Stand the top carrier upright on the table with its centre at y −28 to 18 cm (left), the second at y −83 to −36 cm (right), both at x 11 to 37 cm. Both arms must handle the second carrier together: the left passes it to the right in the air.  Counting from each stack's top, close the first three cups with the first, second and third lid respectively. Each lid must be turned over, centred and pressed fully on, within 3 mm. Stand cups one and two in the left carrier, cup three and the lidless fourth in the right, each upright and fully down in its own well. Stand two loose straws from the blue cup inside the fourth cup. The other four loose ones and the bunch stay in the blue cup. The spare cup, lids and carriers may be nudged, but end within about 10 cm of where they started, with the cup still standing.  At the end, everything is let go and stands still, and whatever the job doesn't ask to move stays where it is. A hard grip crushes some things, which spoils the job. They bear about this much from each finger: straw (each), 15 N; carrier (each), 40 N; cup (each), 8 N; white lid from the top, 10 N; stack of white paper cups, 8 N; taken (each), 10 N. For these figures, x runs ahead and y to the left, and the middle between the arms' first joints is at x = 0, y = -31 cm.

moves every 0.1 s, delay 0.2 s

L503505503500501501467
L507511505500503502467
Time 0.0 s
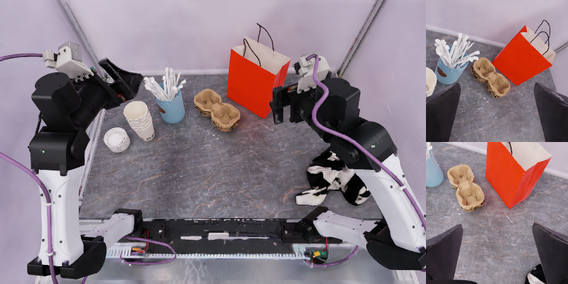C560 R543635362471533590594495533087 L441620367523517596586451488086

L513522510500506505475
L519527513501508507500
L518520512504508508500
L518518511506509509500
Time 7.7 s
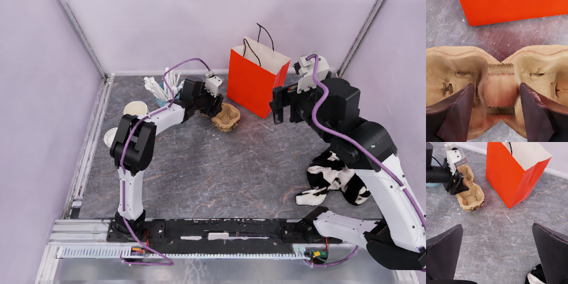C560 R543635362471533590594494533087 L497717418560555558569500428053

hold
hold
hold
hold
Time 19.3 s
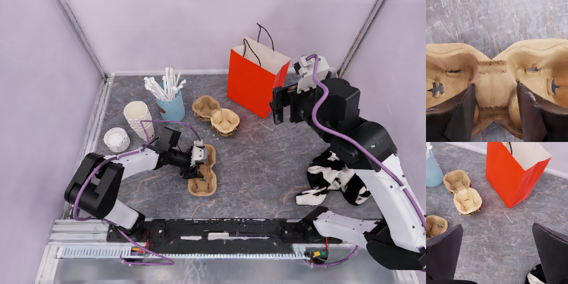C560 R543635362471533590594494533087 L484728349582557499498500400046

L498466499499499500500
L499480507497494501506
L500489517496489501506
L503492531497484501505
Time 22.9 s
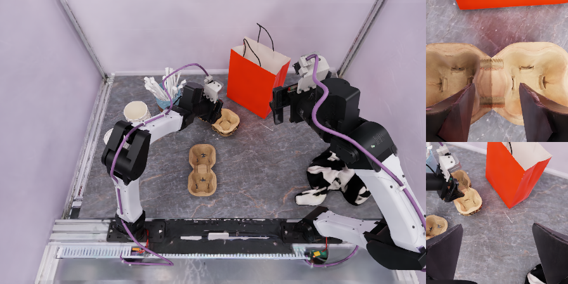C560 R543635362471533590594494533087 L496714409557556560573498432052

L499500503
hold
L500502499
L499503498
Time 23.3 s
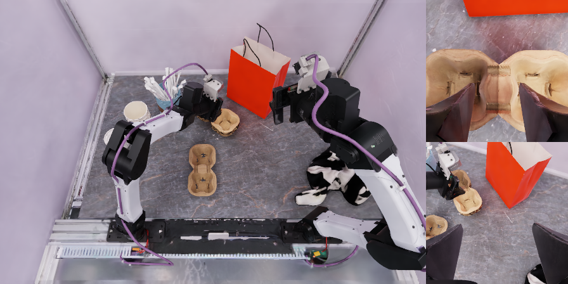C560 R543635362471533590594494533087 L496713412555553564576501434052

L500503497
L500503498
L500503498
L499503498
L499503498
L499502498
L499502498
L500505498
L500508498498501501500
L500512497
L499515497
L499515497499502500500
L500511498
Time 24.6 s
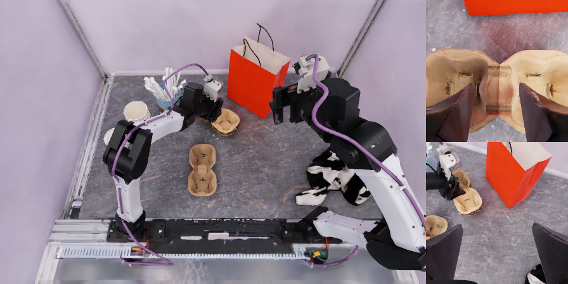C560 R543635362471533590594494533087 L496715412555554564576501435052

L501508500
L501506502
L501506502
L500506502
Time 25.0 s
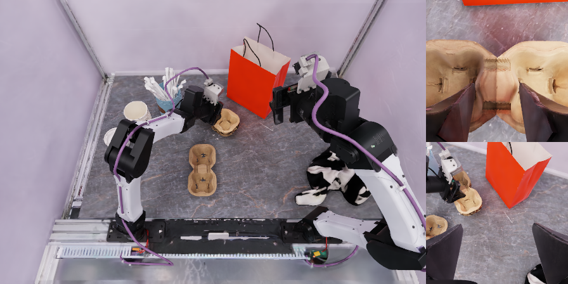C560 R543635362471533590594494533087 L496719411555556562575500434052

L500505501
L500502501
hold
hold
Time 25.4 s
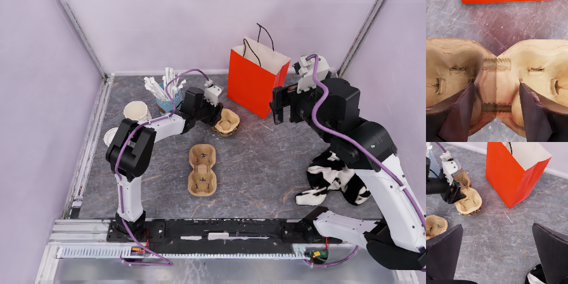C560 R543635362471533590594494533087 L496721411555555562575500434052

hold
hold
hold
hold
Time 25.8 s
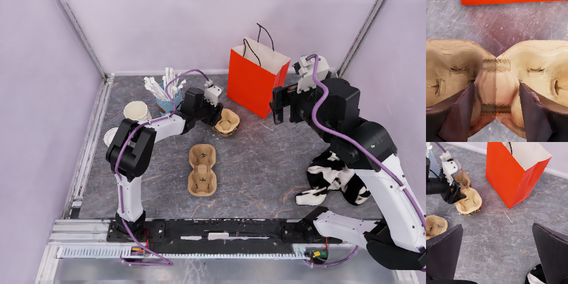C560 R543635362471533590594494533087 L496721411556555563575500434052

hold
L499500501500501501466
L500501500500501501466
L499501500500500501474
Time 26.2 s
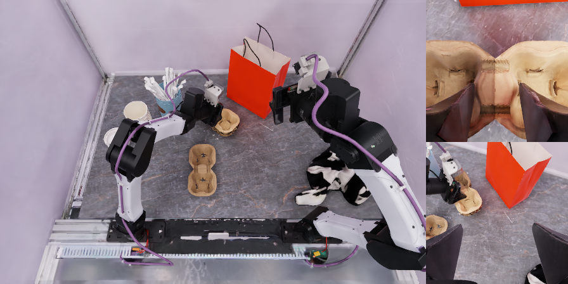C560 R543635362471533590594494533087 L497720411556554562574499433048

L499501500500500501489
L499501500500500501489
L499501500500500501489
hold
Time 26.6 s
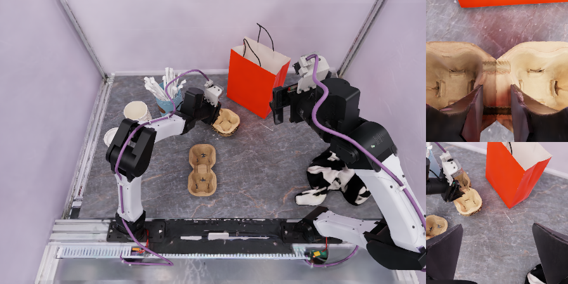C560 R543635362471533590594494533087 L497720411557554562574500433029

L499500500
L499498500
L499493500
L499489500
L499483500
L499478500
L500471500
L500464500
L500457501502499498490
L500451502504499497490
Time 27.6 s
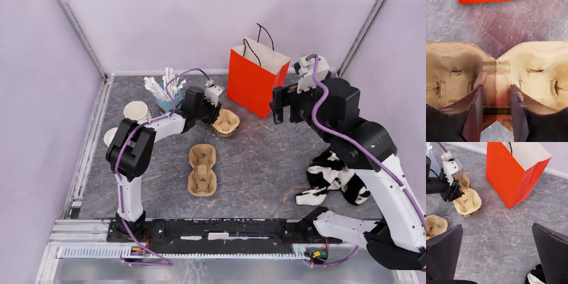C560 R543635362471533590594494533087 L496720410556557561574500432029

L501449503505499496490
L502451504505499496490
L502458504505499496490
L502464504505499496490
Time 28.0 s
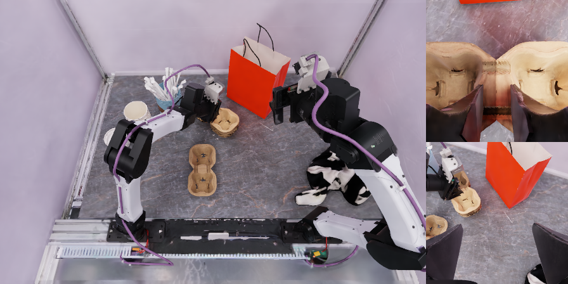C560 R543635362471533590594494533087 L496716410555559559574499432029

L501467503505499496490
L502467503505499496490
L502467503505499496490
L502466504506499496490
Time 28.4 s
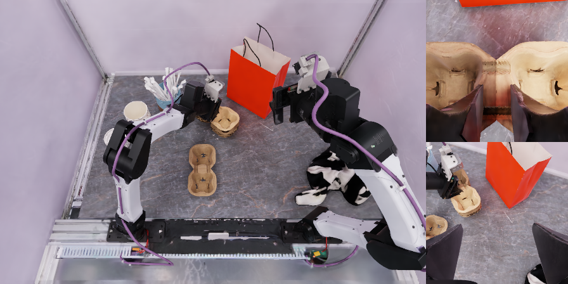C560 R543635362471533590594494533087 L496715410555559559574499432029

L502468504506499496490
L502475504505499496490
L501488503502499498490
L501501502
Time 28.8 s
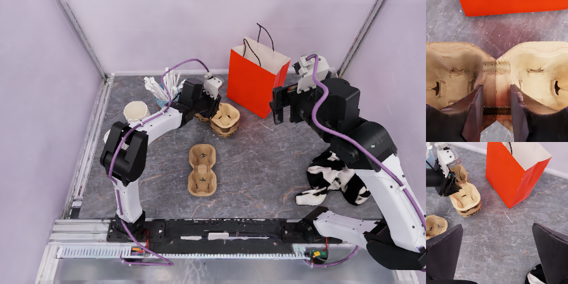C560 R543635362471533590594494533087 L496708410556555562574500432029

L501507501
L500509500
L500509500
L500509500
